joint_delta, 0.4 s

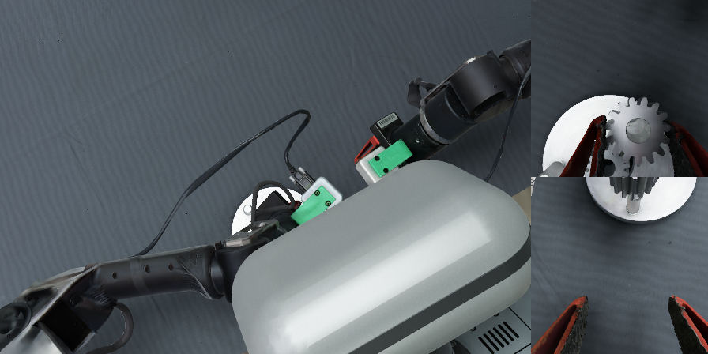R joints 5 118 -36 -31 -51 -12, 220 -159 70, -4 56 -82, 100 7 0, 55. L joints -2 160 -41 55 84 -36, 215 -34 71, 11 -48 -87, -97 -24 1, 42. Camera 169 62 1031, 13 -8 -99, -51 -86 0

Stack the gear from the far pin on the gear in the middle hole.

R500500500500500500501 L496434527502469520487
